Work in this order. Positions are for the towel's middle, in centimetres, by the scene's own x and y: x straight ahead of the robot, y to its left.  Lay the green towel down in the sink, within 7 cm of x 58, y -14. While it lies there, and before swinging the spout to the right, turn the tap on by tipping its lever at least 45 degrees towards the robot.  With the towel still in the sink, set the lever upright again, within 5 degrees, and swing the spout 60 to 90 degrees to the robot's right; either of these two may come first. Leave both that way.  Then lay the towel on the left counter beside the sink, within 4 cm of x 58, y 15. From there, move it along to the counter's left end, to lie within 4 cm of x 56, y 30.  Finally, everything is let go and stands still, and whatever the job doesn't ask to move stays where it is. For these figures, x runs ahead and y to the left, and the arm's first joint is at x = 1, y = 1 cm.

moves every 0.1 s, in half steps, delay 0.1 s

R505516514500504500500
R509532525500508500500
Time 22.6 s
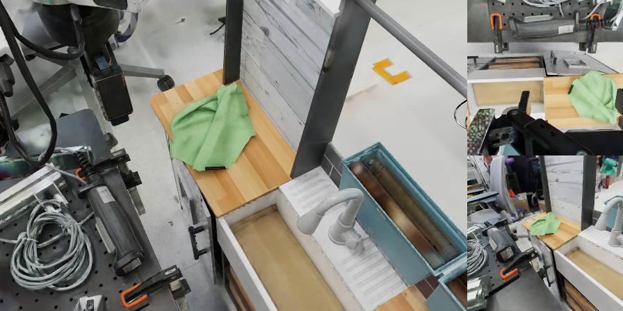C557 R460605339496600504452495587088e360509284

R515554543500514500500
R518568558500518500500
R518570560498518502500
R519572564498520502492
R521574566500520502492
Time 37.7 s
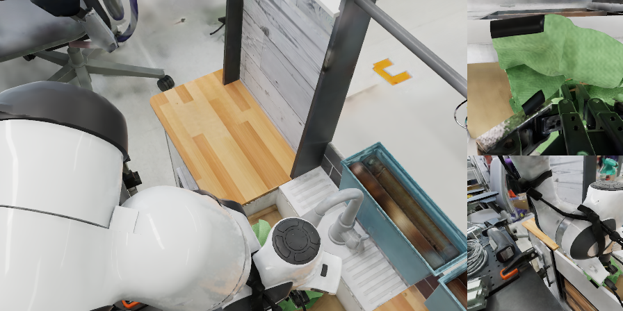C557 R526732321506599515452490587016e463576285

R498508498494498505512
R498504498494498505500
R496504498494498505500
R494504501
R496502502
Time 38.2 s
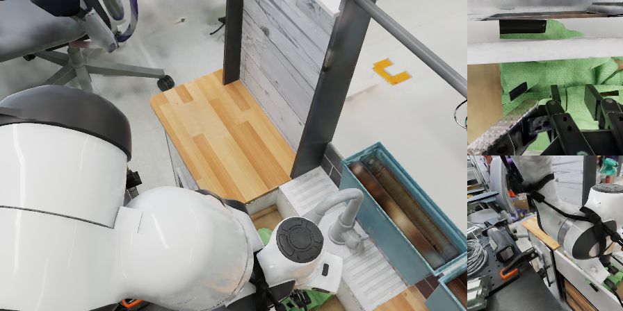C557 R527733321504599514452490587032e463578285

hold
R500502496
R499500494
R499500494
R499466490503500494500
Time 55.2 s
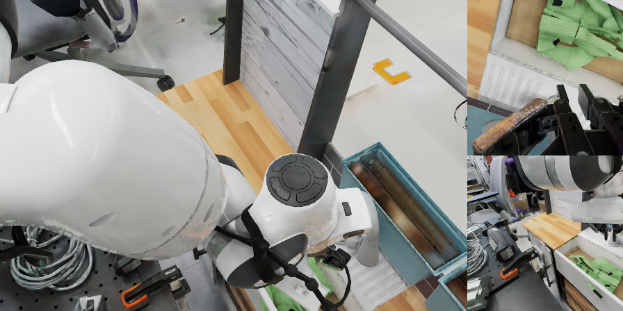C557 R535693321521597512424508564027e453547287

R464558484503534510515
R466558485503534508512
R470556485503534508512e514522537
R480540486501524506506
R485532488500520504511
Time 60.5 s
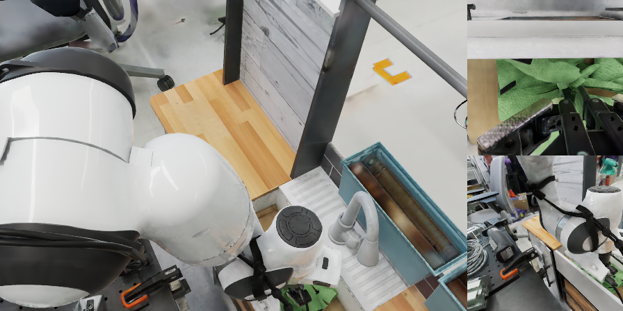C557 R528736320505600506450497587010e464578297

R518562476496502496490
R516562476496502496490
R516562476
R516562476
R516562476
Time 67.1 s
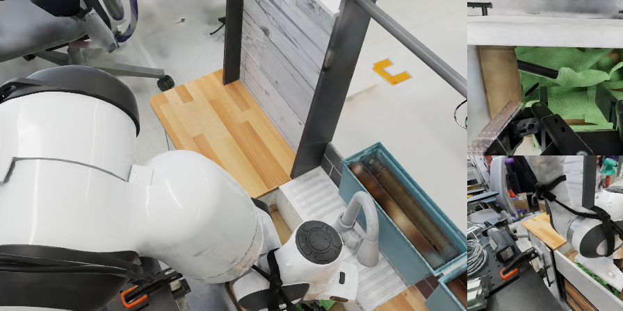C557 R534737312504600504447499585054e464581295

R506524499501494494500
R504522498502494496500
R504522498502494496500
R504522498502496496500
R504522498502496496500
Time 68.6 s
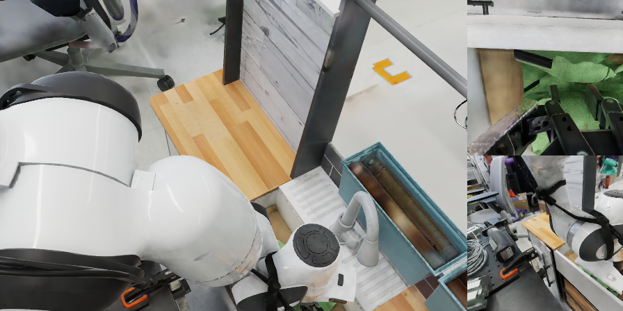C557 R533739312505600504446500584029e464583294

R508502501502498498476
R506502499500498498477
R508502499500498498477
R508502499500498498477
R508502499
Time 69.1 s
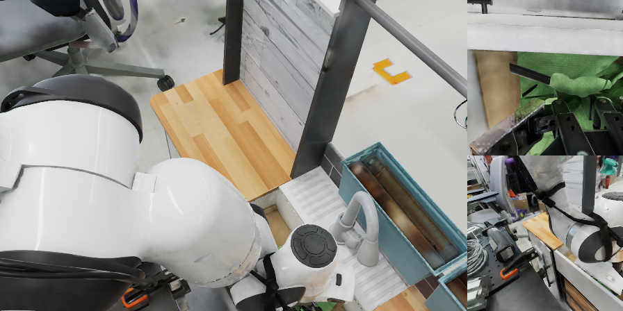C557 R533739312505600504446500584021e464584295

R508502499
R508502499
R508502499
R508502499
R508502499
R508502499
R508502499
R508502499
R508502499
R508502499
R508502499
R508502499
R508502499
R508502499
R508502499
R508502499
R506502499
R506502499
R506502497
R506502497
R506502497
R506502497
R506502497
R506502497
R506502497
R506502497
R506502497
R506502497
R506502497
R506502497
R506502497
R506502497
R506502497
R506502497
R506502495
R506502495
R506502495
R506502495
R506502495
R506502495
R506502495
R506502495
R506502495
R506502495
R507502493500500498486
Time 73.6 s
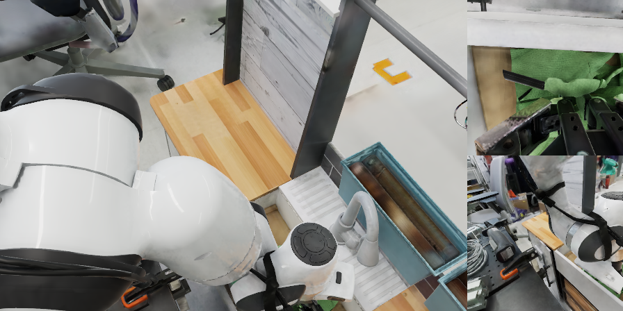C557 R533739313505600504445500584013e464584295

R507502493500500498487
R507502493500500498487
R507502493
R507502493
R505486493
R505468491
R503448492
R501426490
R493398493
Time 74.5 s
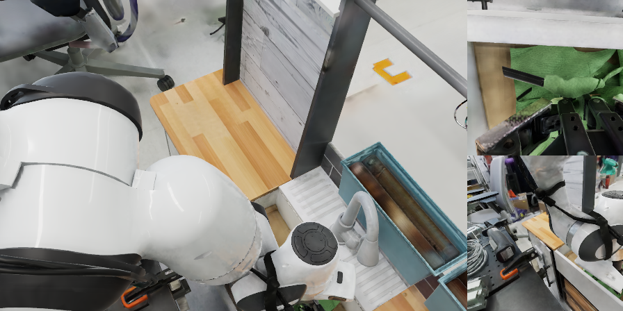C557 R535738313506600504445500584012e464581295

R485374495
R473354507502502502490
R460342518502504502490
R443336534502508504490
R440372526501510506490
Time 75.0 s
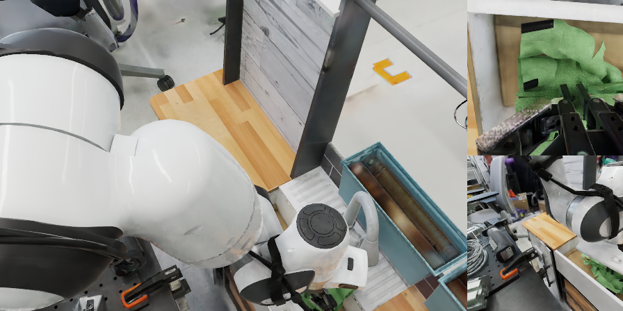C557 R537720315509599504445502583012e462567295

R433372531501512508490
R427370536499512508490
R424358544499514508490
R433382533499512508490
R441412516499510508490
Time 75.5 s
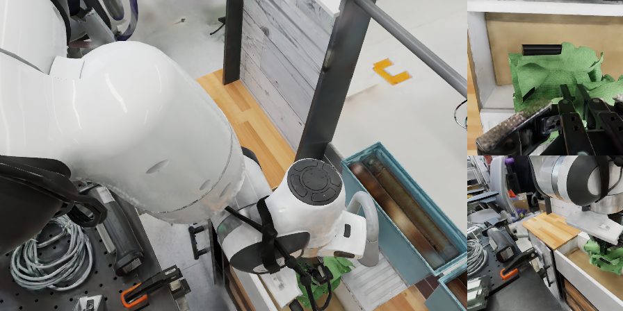C557 R532703322510599505448501585012e457553297

R450444501499508508490
R457468492499506508490
R461476492499506506490
R467476493499506506490
R473474495498506504490
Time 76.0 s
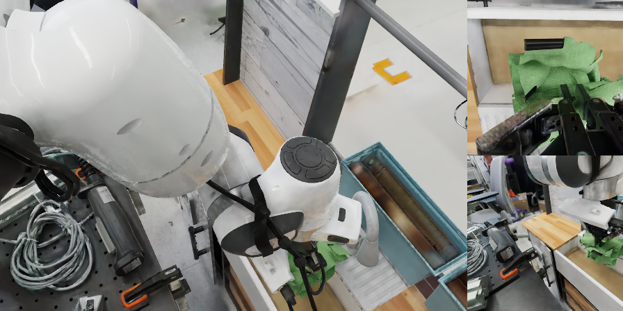C557 R528697324508600505449500586012e453546298

R481476496
R490484497
R496492500
hold
R502506502
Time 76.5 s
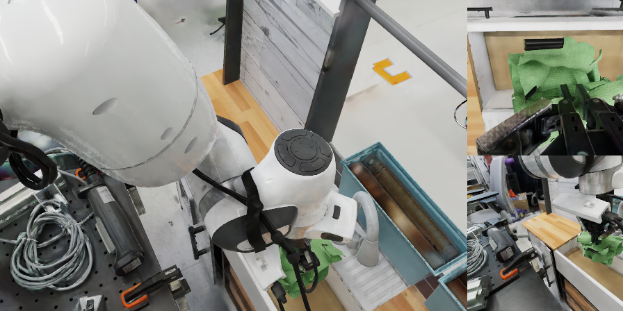C557 R525693323507600503451500587012e451542298

R504508504
R504508504
R504506504
R504506504
R506506503
R506506501
R506506501
R508504501
R508502501
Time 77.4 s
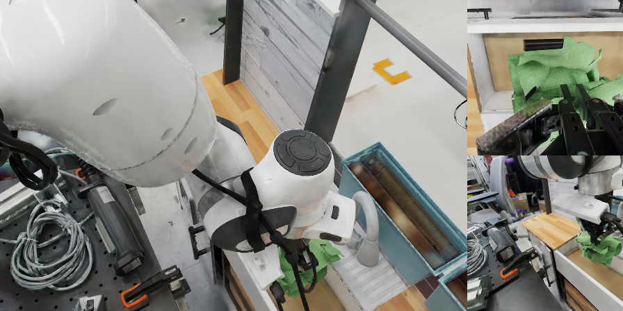C557 R525694323506600504451500587011e451542298

R506502501
hold
hold
hold
hold
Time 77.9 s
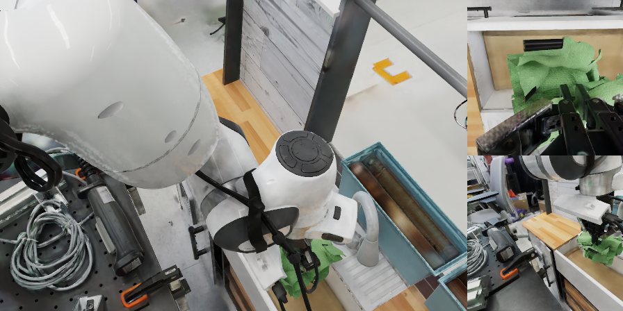C557 R526694323506600504451500587011e451542299

hold
R489488525
R477478551500500502490
R475476553
R466466564
R459458565
R451450569494500505490
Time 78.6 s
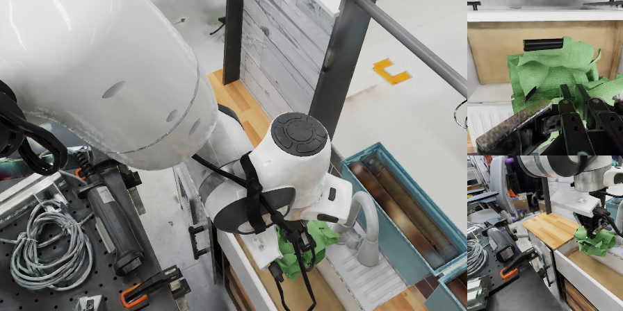C557 R524693332507600506451498587011e451542301

R453454551494500505490
R451456553494502505490
R450458556494502505490
R444460564494502505490
R451466549494502505490
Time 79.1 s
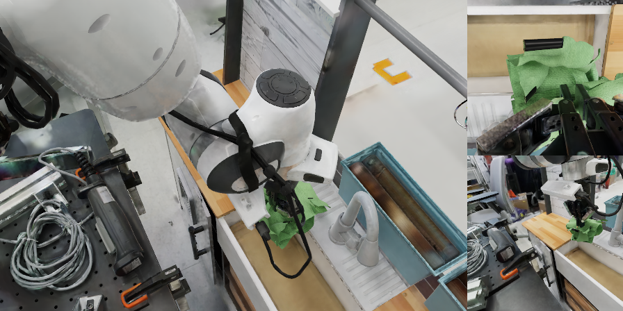C557 R519688346506600505450498587011e447538307

R447474552494502505490
R445482554494502505490
R442488562494502505490
R449488548494502503490
R449496550494500503490
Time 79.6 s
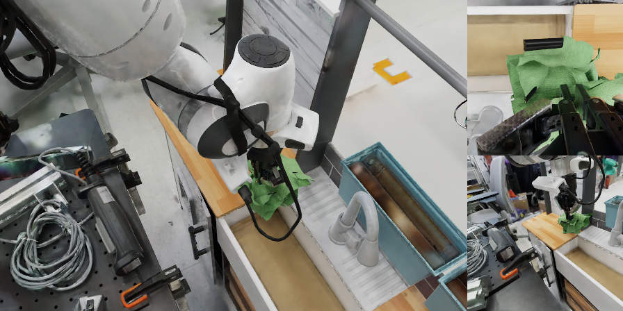C557 R512686360504600505451498587011e445536314

R449502550494500503490
R448510556494502503490
R456510543494502501490
R459518547494500501490
R461522548494500499490
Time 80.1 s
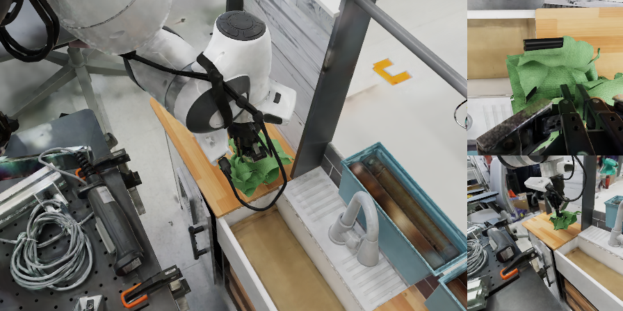C557 R504687373503600505451497587011e443537320

R460528559494500499490
R473522547
R479536546
R482550542
R486558540
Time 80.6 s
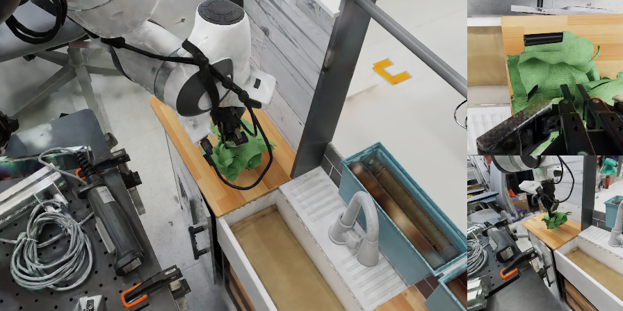C557 R495692384502600504451497587011e442541328

R491578531
R498590520
R507576507
R512576499
R515572494
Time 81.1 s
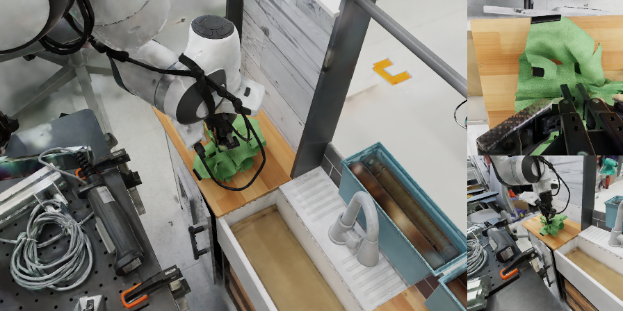C557 R492705389501600504451497587011e445549334

R514552495497498494519
R505542491496498496519
R497536490494498499519
R491532493494498499511
R487530495
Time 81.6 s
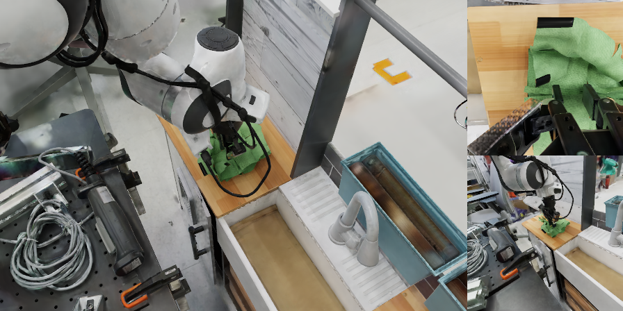C557 R496708389503600505452498588029e446553335

R485528495
R485528495
R485528494
R485528494
R485528494
R485528494
R485528494
R485506494
R485484494
R490456499496498500511
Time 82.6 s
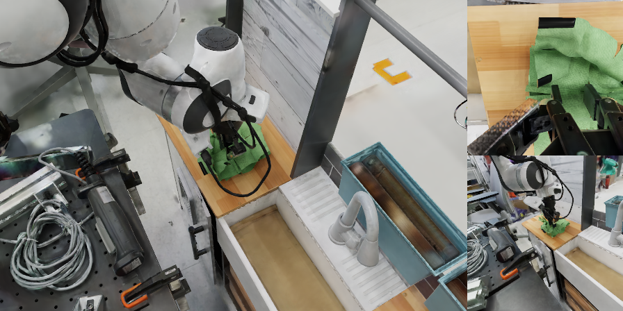C557 R496708389504600505452498588030e446552335

R496430504496498500511
R503410508494498501521e467436489
R509396507494500501513e464430486
R504420498494500503512
R495446490494498503500
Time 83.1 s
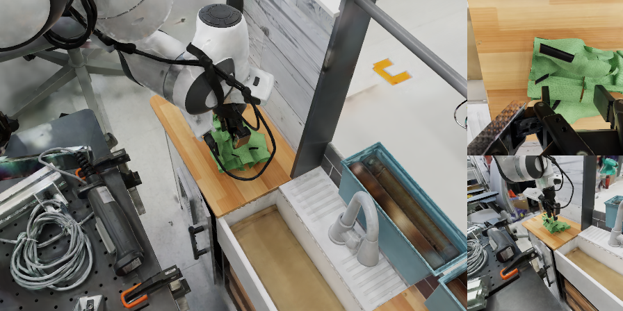C557 R498698393505600505452498588052e444548335

R486474485494496503500
R482490482494496505500
R482494482496496504500
R484494484496496504500
R489492487
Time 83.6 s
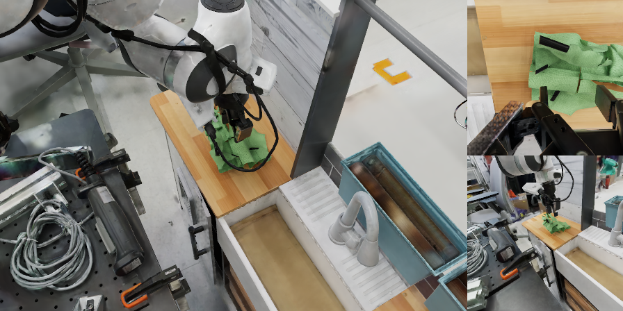C557 R498694393504600503452499588054e442545334

R493490491
R495490494
R498492496
hold
hold
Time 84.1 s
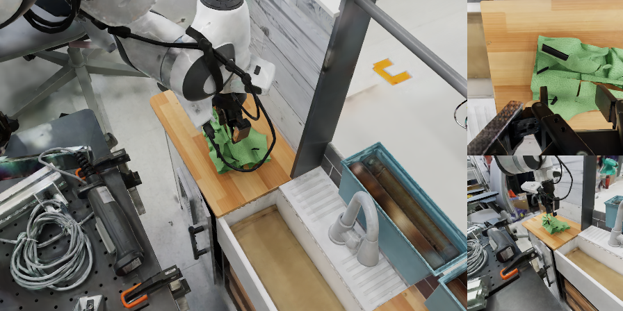C557 R497693391503600502451499587054e441543333

hold
R502504502
R502504502
R502504502
R502504502
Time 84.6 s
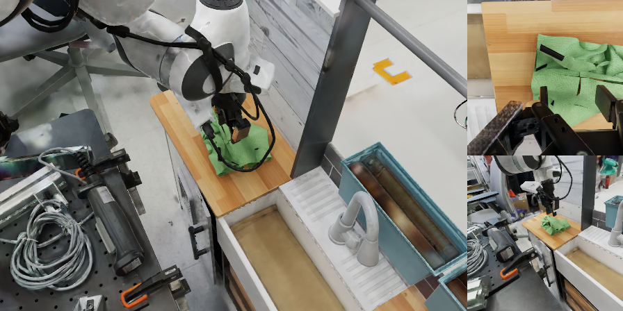C557 R497693391503600502451499587054e441543333

R504504502
R502504502
R502504502
R502504502
R502504502
R503526512500510500500
R506548521498522502500
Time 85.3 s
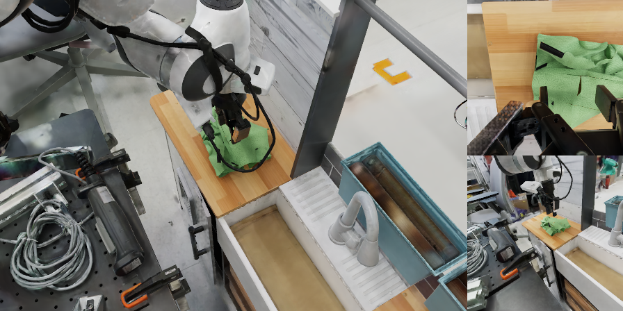C557 R497693391503600502451499587054e441544334

R509574529498530504500
R512594537496534502500
R513584531496528502500
R515582525496520498500
R516578518496514498500
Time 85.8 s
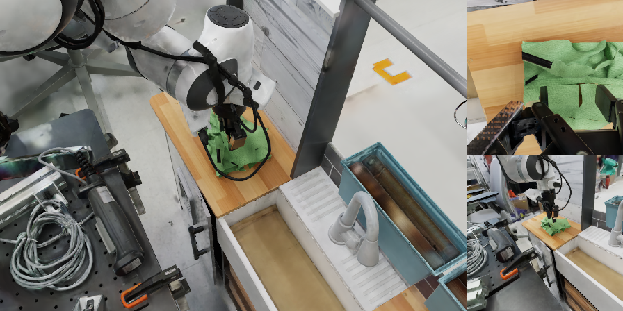C557 R496706395499600502465497594054e445553338

R517572512496510496500
R517568510498506496500
R515548510497506494460
R513534509497504494460
R509534505497504494460
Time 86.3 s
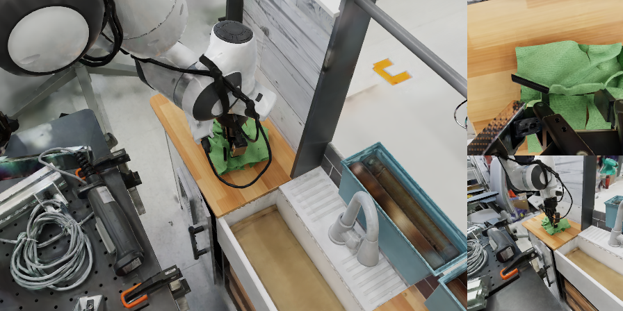C557 R497712396498600502467498594047e447560340

R506536499498506496460
R507538493496506496467
R505538493496506496476
R506536495496504496486
R506524499498504496494
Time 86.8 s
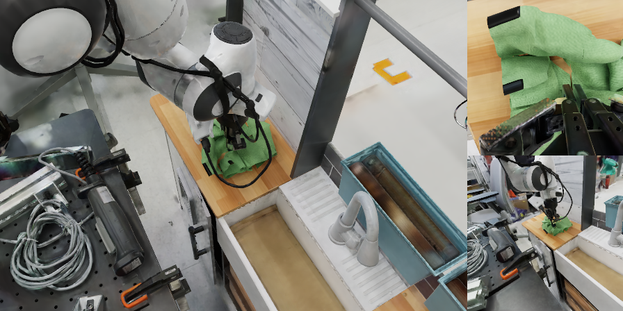C557 R498714396499600502467498594004e447561341

R504524496e495518515
R504522496
R503522494
R505520493
R505518493
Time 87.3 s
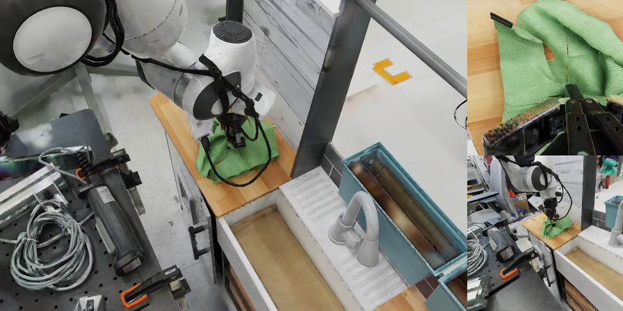C557 R497715396499600501468499595000e446562341

R506508501
R505500506
R504500504
R504484504
R504466502
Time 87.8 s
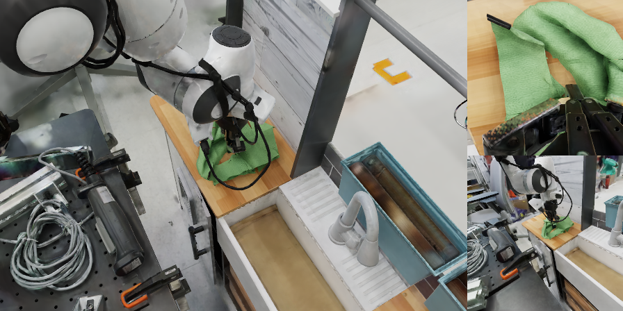C557 R498716396500600500468499595000e446563342

R503456488
R499448474
R497450474
R492452481
R489458489
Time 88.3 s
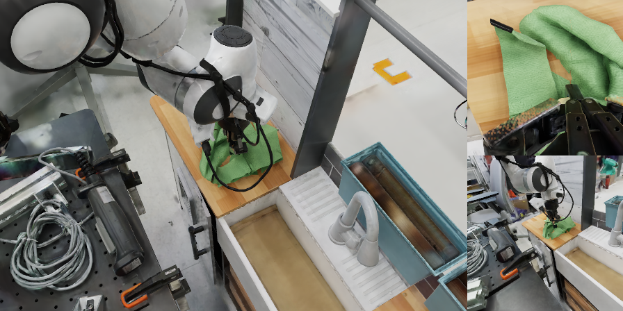C557 R499715393500600500469500595000e446561342

R489462495
R490464497
R492464497
R492466497
R492474499
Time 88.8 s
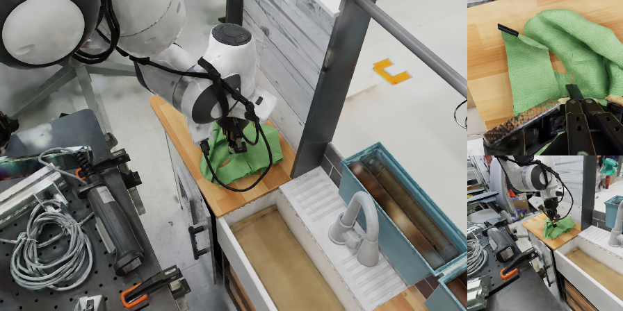C557 R499712392501600500469500595000e446559341

R494484501
R494496501
R498504500
R500508502
R504506504
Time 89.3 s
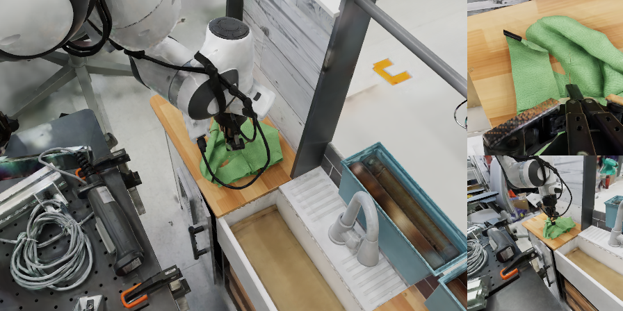C557 R497709392500600501469500595000e445555340

R504506504
R504506504
R506506503
R506506503
R506506503
R504506504
R504506504
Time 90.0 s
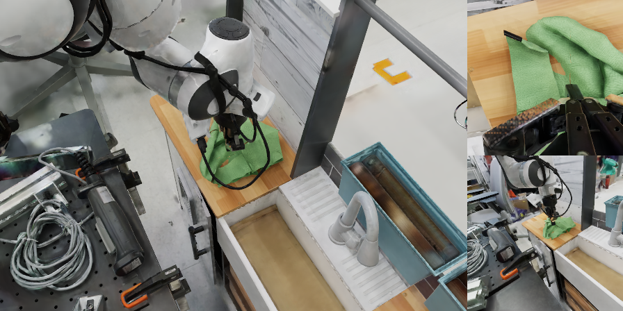C557 R497709392500600501469499595000e445556339

R504504504
hold
hold
hold
hold
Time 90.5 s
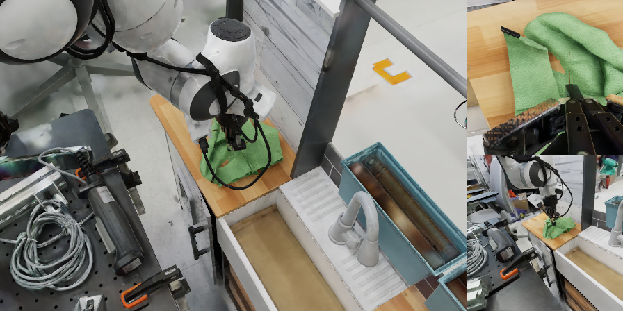C557 R498710392500600501469499595000e445557340

hold
R504482496500496500518
R507466491500492500518
R511452489500490500534
R512438485498490500525
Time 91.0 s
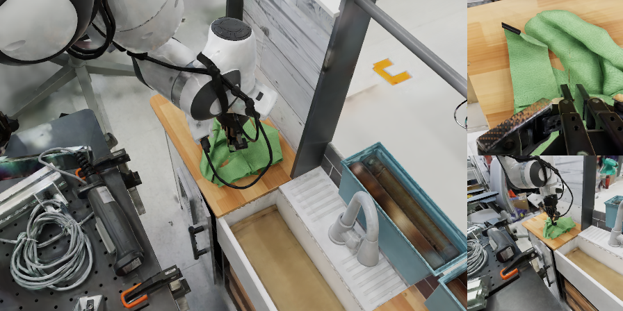C557 R499708393501600502466499594020e445556339

R508430481496490500534
R504428477496488502525
R494444479496492502517
R486460477496494504508
R482476480496498504500
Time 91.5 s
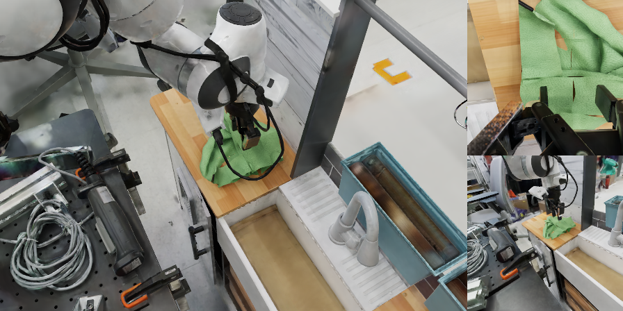C557 R504700392502600502461499592054e445551336

R480484482
R480488484
R482486484
R485486488
R491486491
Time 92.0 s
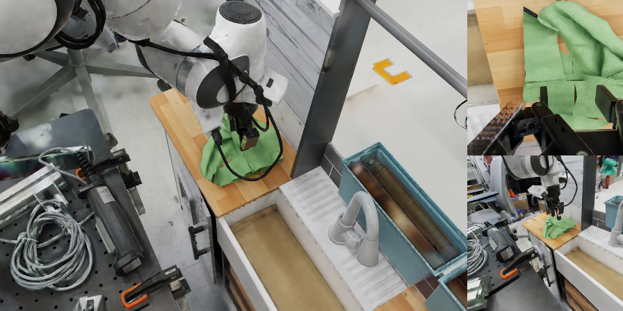C557 R502699391501600502460499592054e445550335

R495490494
R498496498
hold
R500504502
R502506502
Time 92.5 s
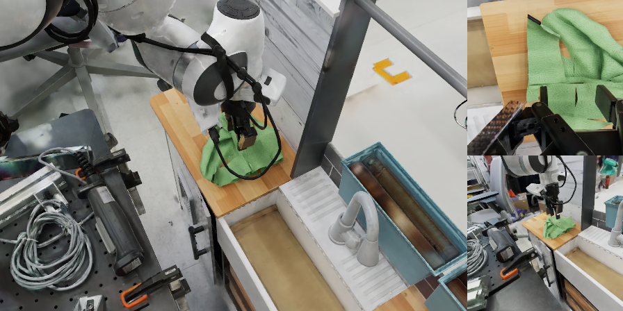C557 R501697390500600501460499592054e444548334

R502504504
R502504504
R502504504
R502504504
R502504504
R502504504
R499532512
R494560523
R495568527
R499586530
R503590530
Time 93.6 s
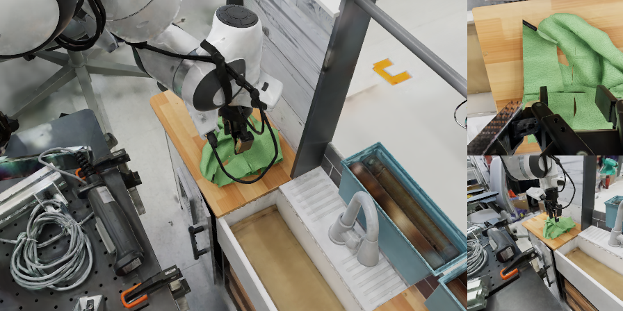C557 R498704391498600501460499592054e445552336

R508572523
R514564517499502494500
R517558512499502492500
R519542510499502492500
R517528508497502492500
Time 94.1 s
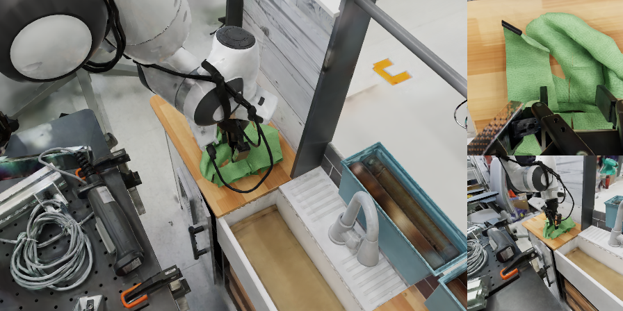C557 R497715393497600502460497591054e448561339

R502516502497502492500
R490512497497502494500
R481512494497502494500
R475512491497502494500
R470512487497502494500
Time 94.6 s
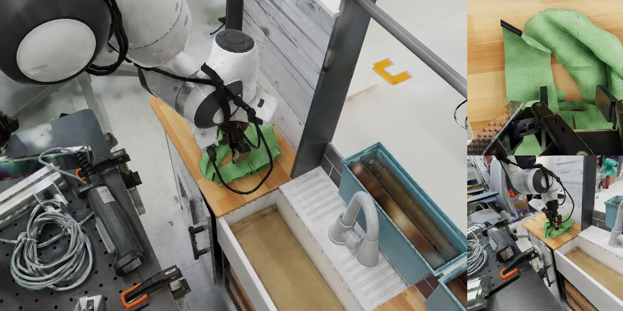C557 R498716394498600502460497591054e448562339

R466510485496502496500
R462510482496502496500
R462510480496502496500
R463510478494502497500
R470510479494502499500
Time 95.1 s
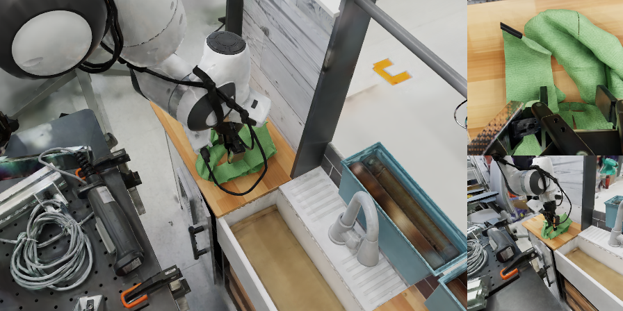C557 R495716394500600503460497592054e447561340

R474510481494502499500
R480510482494502499500
R482510484
R484510484
R484508484
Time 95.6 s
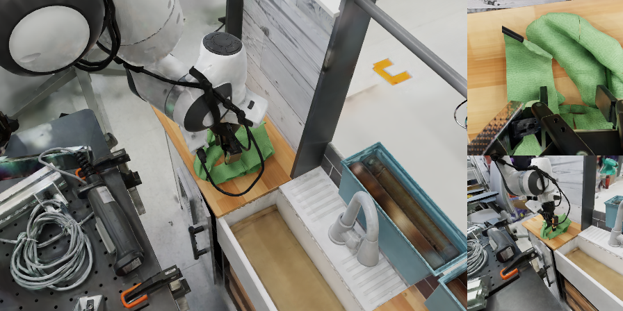C557 R493716393499600503460497592054e447561340

R484508486
R487508487
R489508489
R491508491
R493508493
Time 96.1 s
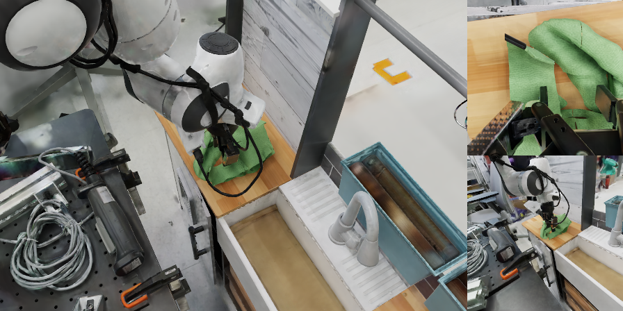C557 R492716392500600501460499592054e446560341

R493508495
R493506495
R493506495
R495506494
R496506496
R496506496
R496506496
R496506496
R496506496
R496506496
R496506498
R498506498
R498506498
R498506498
R498506498
R483508512
R470510525
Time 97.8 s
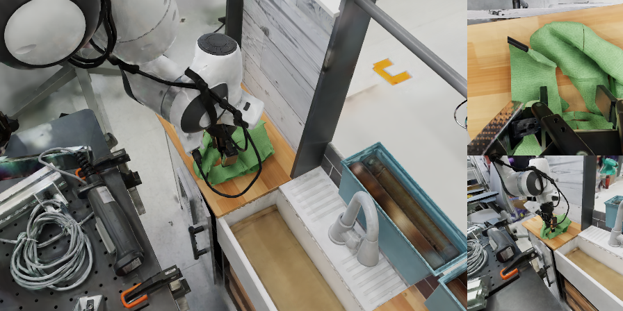C557 R492717391500600501461499592054e445560342

R456510543500498498500
R444512556
R438512563500496500500
R439512567
R439512567500496500500
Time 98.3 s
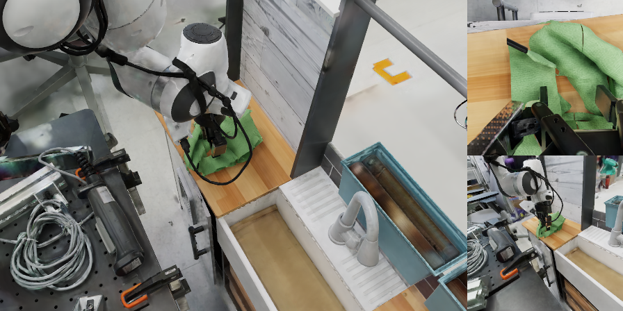C557 R483716400500600501459500591054e441560347

R444512562
R461514546
R470514541500498500500
R480514536
R482514536
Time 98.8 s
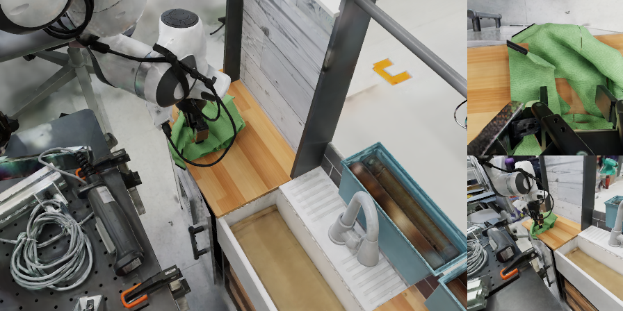C557 R475716408500600501457500590054e437560351

R484514536500498500500
R489514531
R493514529
R495514529
R495514529
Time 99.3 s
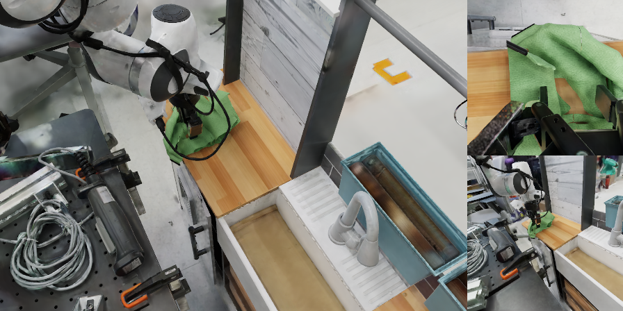C557 R471716412500600501456499590054e435560353

R493514531
R493514531
R495514529
R498514522
R502514518
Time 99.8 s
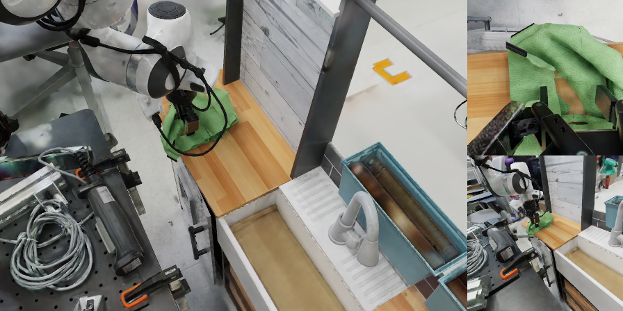C557 R469716414501600501456499590054e434560354

R504514516
R506512515
R506512515
R505512514
R505512514
